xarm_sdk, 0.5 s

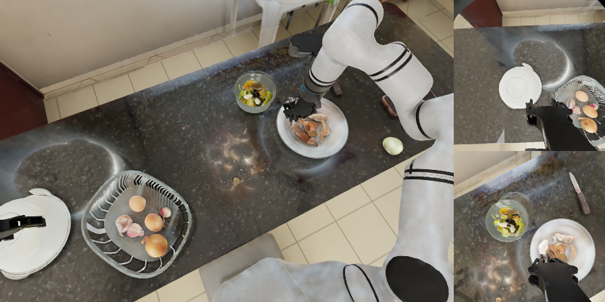R 387 -306 76, 6 -3 -100, -46 -89 0, 11. L 376 403 143, 8 4 -100, -3 -100 -4, 61. Camera 180 11 645, 32 -15 -93, -43 -90 0
right.set_servo_cartesian([387.4, -305.8, 76.3, 179.9, -3.9, -27.1])
right.set_gripper_position(152)
left.set_servo_cartesian([376.4, 402.5, 143.4, -177.6, -4.3, -1.9])
left.set_gripper_position(837)

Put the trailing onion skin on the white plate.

right.set_servo_cartesian([384.6, -322.6, 51.4, 180.0, -3.9, -32.2])
right.set_gripper_position(338)
left.set_servo_cartesian([376.4, 402.6, 143.4, -177.6, -4.3, -1.8])
left.set_gripper_position(850)
